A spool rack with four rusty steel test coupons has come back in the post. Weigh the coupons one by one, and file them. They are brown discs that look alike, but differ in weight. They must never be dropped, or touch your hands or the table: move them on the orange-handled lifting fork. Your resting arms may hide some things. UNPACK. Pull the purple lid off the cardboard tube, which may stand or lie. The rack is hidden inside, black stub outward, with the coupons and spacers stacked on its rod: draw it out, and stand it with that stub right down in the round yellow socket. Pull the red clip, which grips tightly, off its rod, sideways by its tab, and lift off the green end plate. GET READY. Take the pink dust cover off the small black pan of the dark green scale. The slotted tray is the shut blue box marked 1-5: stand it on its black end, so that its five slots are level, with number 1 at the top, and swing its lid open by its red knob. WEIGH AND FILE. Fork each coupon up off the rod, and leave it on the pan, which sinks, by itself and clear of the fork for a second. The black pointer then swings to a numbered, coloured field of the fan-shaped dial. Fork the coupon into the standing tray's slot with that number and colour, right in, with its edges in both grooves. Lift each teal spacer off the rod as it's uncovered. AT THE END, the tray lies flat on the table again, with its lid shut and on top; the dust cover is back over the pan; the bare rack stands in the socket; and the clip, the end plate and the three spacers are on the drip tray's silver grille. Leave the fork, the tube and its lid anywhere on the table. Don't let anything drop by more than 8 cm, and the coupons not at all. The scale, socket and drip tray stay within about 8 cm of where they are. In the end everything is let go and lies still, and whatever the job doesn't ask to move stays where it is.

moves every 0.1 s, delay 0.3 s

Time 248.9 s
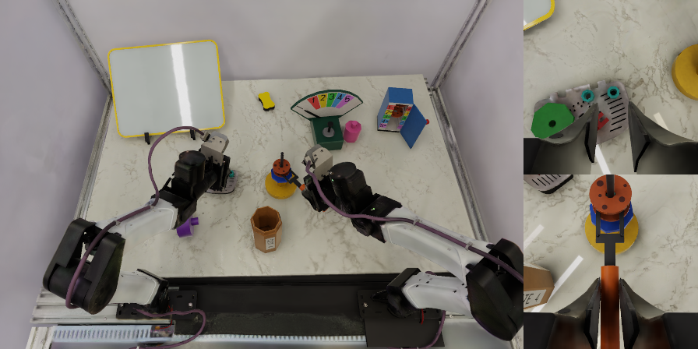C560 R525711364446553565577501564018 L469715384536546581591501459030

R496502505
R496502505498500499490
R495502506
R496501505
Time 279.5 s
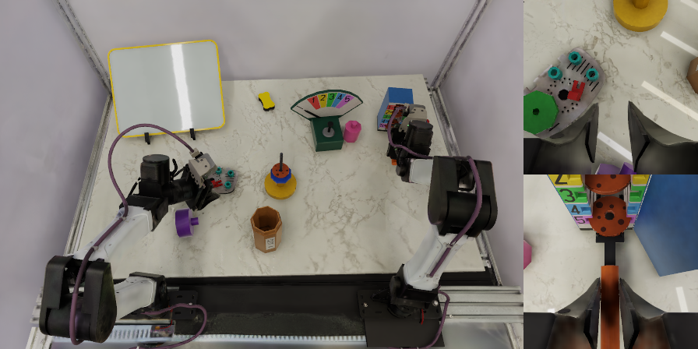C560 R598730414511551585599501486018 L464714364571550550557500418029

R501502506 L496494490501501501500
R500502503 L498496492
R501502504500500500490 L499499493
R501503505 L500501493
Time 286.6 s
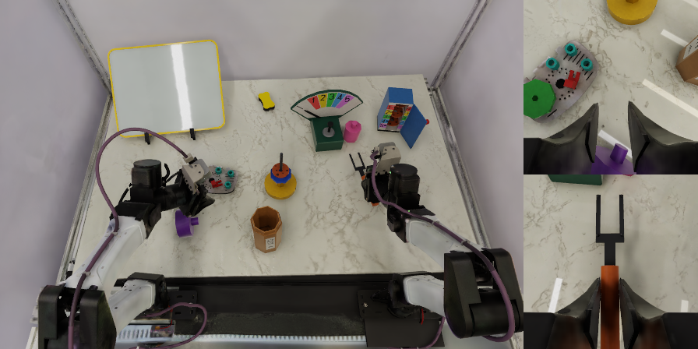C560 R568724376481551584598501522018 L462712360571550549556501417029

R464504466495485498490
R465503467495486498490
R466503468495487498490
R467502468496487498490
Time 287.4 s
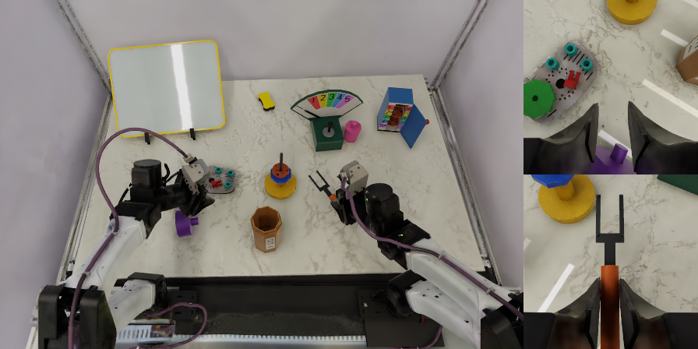C560 R542717357451548573583500555018 L462712360571550549556501417029

R479492497501495502490
R482489501502496502490
R484491505501498501490
R486493508500499500490
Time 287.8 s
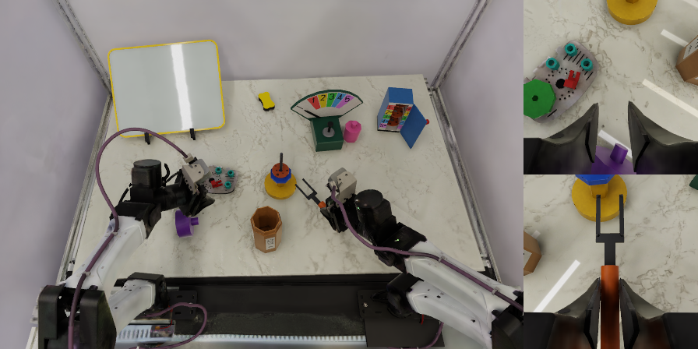C560 R536718353446548569579500562018 L462712360571550549556501417029

R487495509499499500490
R487494510499499500490
R488491509
R489490508
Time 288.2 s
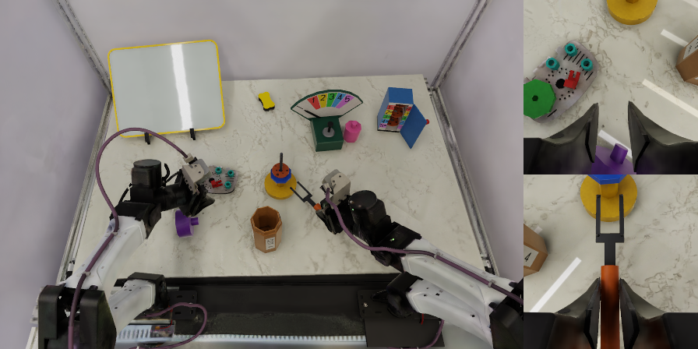C560 R534719353445550567577500564018 L462712360571550549556501417029

R490488507
R491489507
R491490506
R491490507
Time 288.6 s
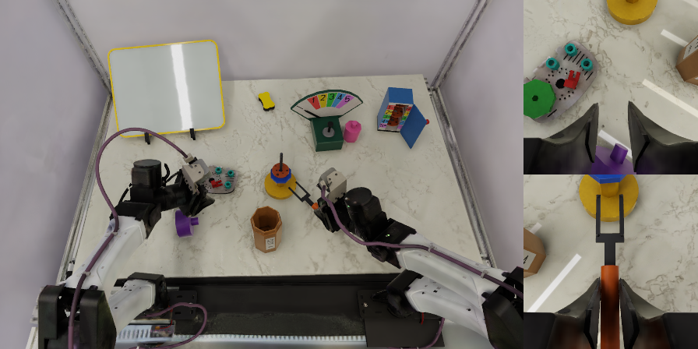C560 R533720354445551566577500564018 L462712360571550549556501417029

R491489507
R491489507
R491489507
R491489506
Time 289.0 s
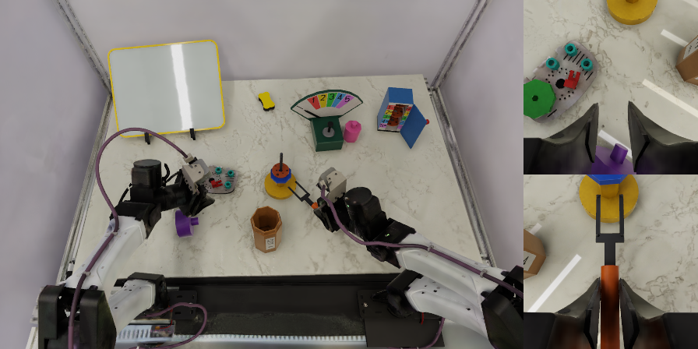C560 R533720354445551566577500564018 L462712360571550549556501417029

R491490506
R491489507
R491491506
R494494503
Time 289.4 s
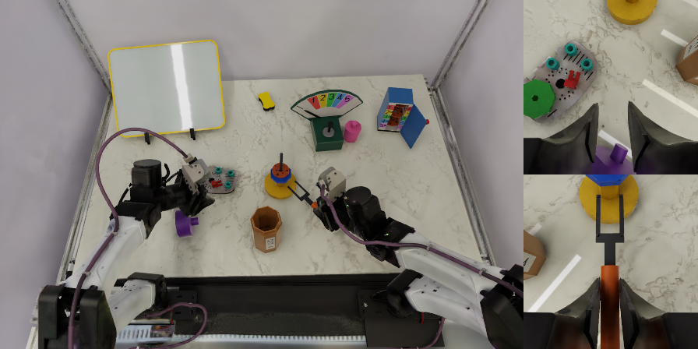C560 R532719355445551566577500564018 L462712360571550549556501417029

R496499500
R498501499
R498501499
hold
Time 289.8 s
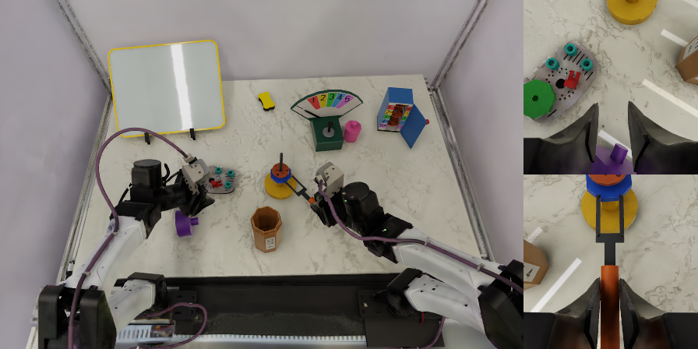C560 R530717357444549567577500564018 L462712360571550549556501417029

hold
hold
hold
hold
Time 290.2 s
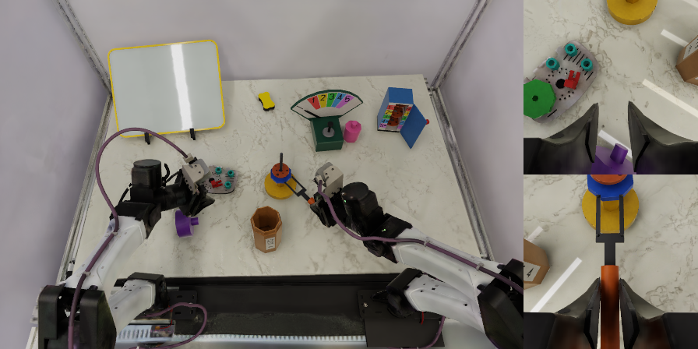C560 R530717356444550567577500564018 L462712360571550549556501417029

R499499502
R497498504
R497498504499501500490
R498498503
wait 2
R501503500
R501503500
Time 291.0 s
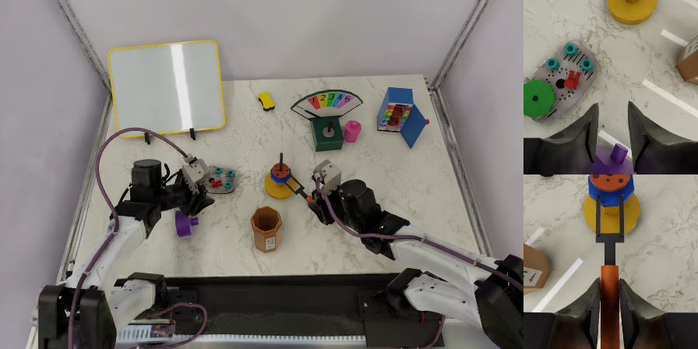C560 R529716358444549567577501564018 L462712360571550549556501417029

R501503500
R501501501
hold
R500500501
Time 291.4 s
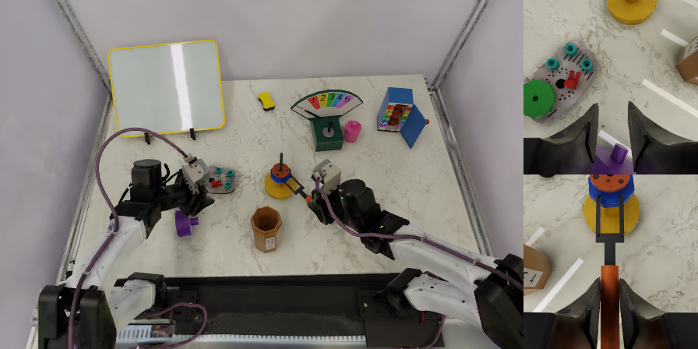C560 R529717358444550566577501564018 L462712360571550549556501417029

hold
R500501501
R500501501
R500501501
R499500502
R499499502
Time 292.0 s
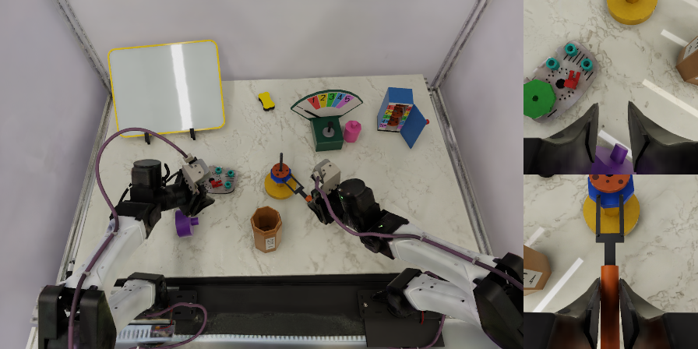C560 R529717358444550566577501564018 L462712360571550549556501417029

R499499502500500499490
R499499502
R496498505
R493499508499499499490
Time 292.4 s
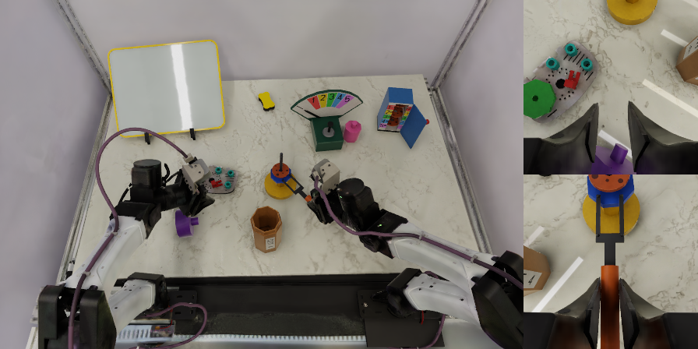C560 R528717358445551566577501564018 L462712360571550549556501417029

R490499512498499498490
R489498514
R492498510
R494500507499499499490
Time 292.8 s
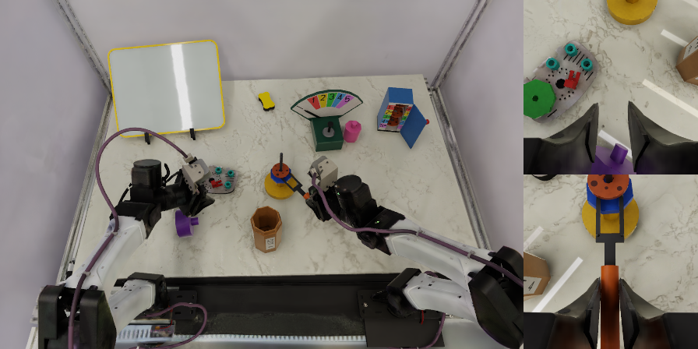C560 R527716360445551566577501563018 L462712360571550549556501417029

R495501506
R494501508499499499490
R495501506
R495501506499499499490
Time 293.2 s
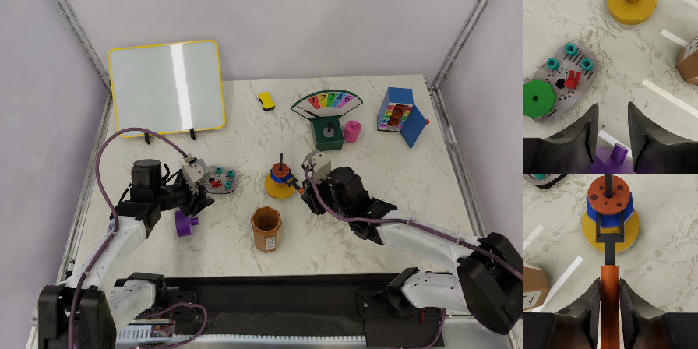C560 R524715364446552565577501563018 L462712360571550549556501417029

R495500506
R494500507
R496501505
R498501503
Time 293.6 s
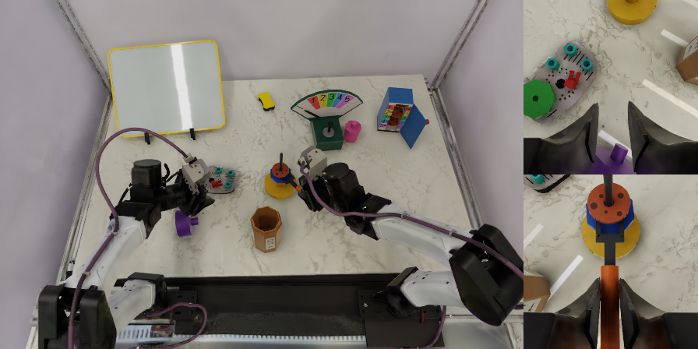C560 R522716366446554565577501563018 L462712360571550549556501417029

hold
hold
hold
R500501500500499499490
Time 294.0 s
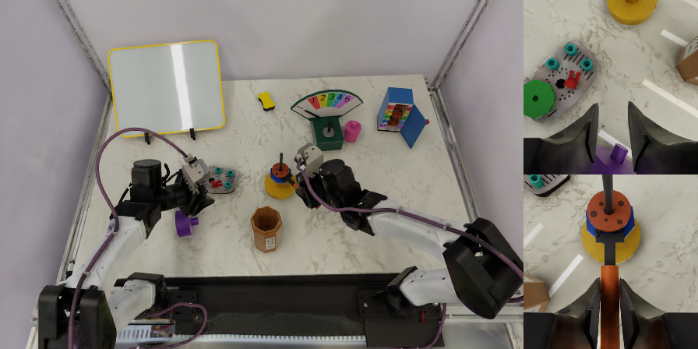C560 R521716368446554565577501563018 L462712360571550549556501417029

hold
R500490500502500501490
R501480499505500503490
R501471499507500505490
R502464498509500506490
R502462498509500507490
R502464498509500507490
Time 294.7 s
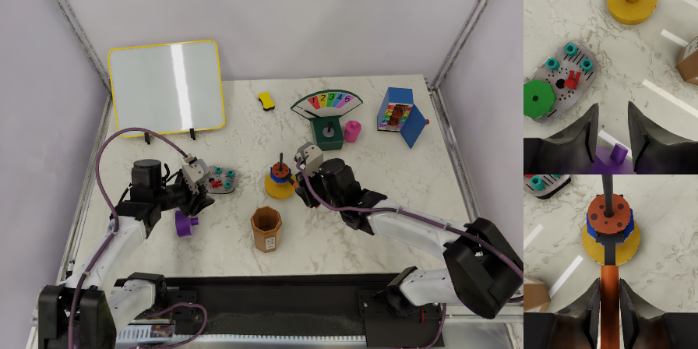C560 R521714368446553565577501563018 L462712360571550549556501417029

R502466498508500506490
R501466498508500506490
R501467498508500506490
R501467499508500506490
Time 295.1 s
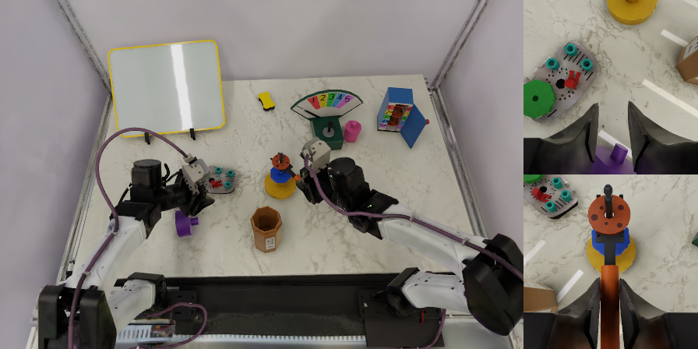C560 R521704368443544569577501564018 L462712360571550549556501417029

R501478499506500504490
R500488500503500502490
R500494500
R500495500
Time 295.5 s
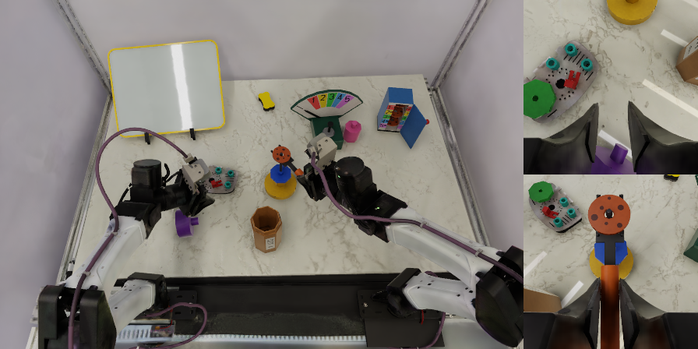C560 R521697367441536572577501564018 L462712360571550549556501417029

R500495500
R500495500
R500495500
R500495500
R500496500
R500497500
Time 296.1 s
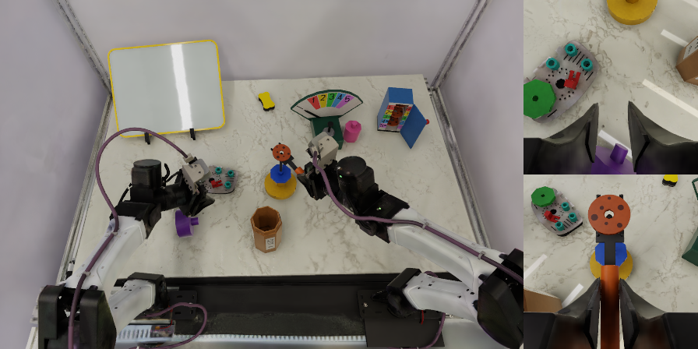C560 R521695367440535572577501564018 L462712360571550549556501417029

R500497500
hold
hold
hold
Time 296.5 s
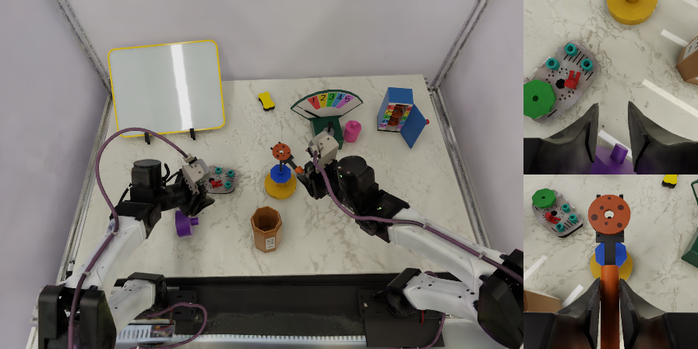C560 R521695367440534572577501564018 L462712360571550549556501417029

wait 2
R499498498501498500490
R497496496501496501490
R505490501502495502490
R512487507503494503490
R521490518502499502490
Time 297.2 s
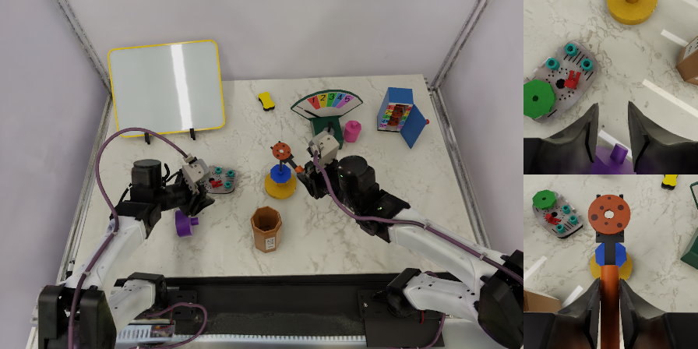C560 R521694367440534572577500564018 L462712360571550549556501417029

R528495527501505502490
R528500530500508501490
R519504522499506500490
R518511525498507500490
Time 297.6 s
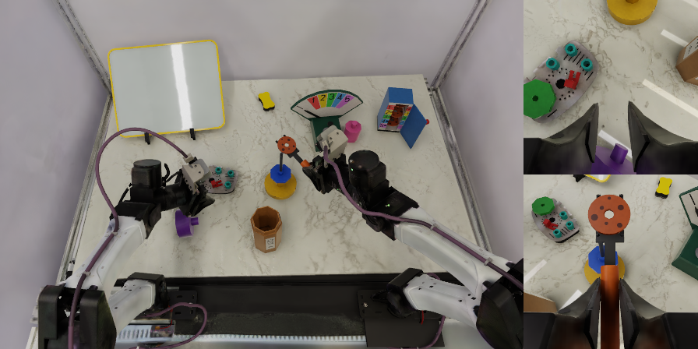C560 R527690372440530574578500563018 L462712360571550549556501417029

R518513529497509499490
R520514531497510500490
R524515536497513499490
R525515536498514500490
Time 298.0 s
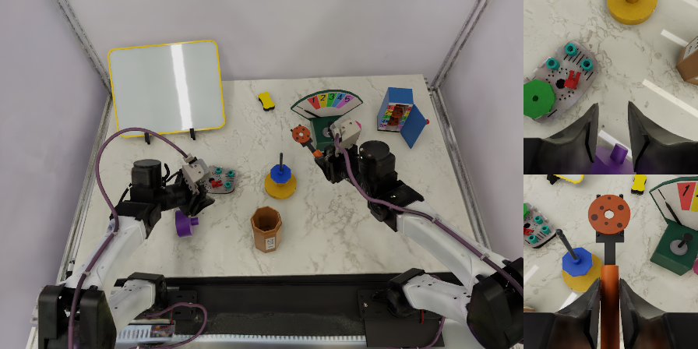C560 R533692378446532578582500557018 L462712360571550549556501417029

R524513535498513500490
R526514536498515500490
R527514535498515500490
R525513534498515500490
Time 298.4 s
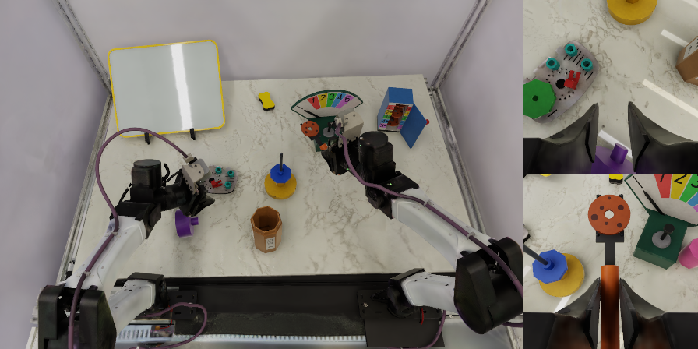C560 R539697386456538581588500548018 L462712360571550549556501417029

R523514530497513501490
R519514526497511501490
R515512521498509502490
R513511518498507502490
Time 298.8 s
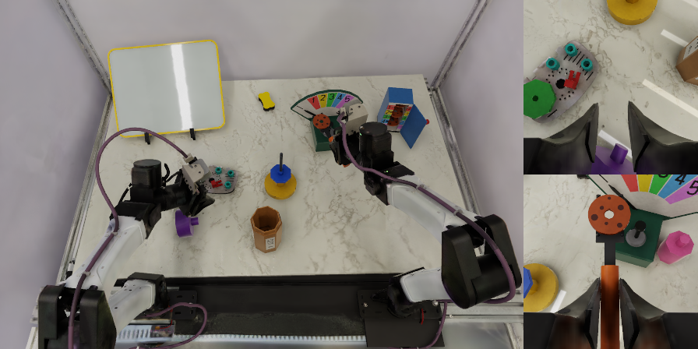C560 R546702396467542585593499536018 L462712360571550549556501417029

R511510515499506502490
R509507512499505502490
R507508510499505502490
R505509508499504502490
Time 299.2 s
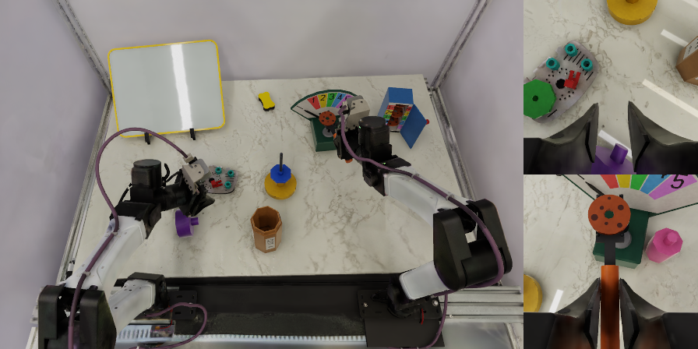C560 R550706401474545585595499530018 L462712360571550549556501417029

R505511507498504502490
R505513507497503502490
R505512507498503502490
R505509506499503503490
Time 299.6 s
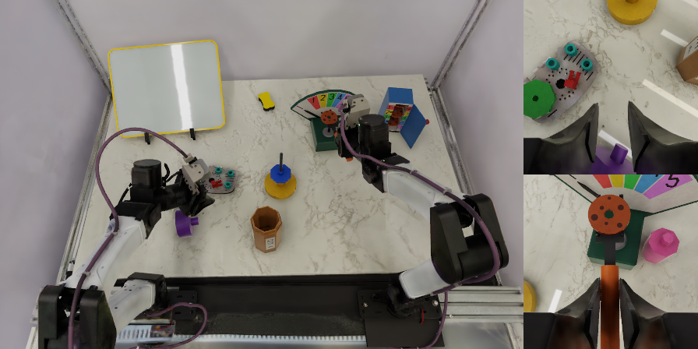C560 R551707402475546585596498529018 L462712360571550549556501417029

R505507504499503503490
R504505504499503503490
R504505504499503503490
R504505504499503503490
